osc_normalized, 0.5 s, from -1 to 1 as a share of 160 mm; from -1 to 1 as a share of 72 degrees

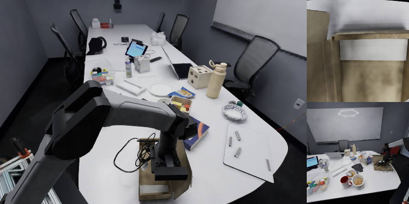R 415 -124 100, -10 -4 -99, -70 71 4, 43. Camera 126 -307 632, 62 51 -59, 66 -75 4

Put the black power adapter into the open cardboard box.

[0.002, -0.002, -0.077, 0.000, -0.003, 0.000, 1.00]
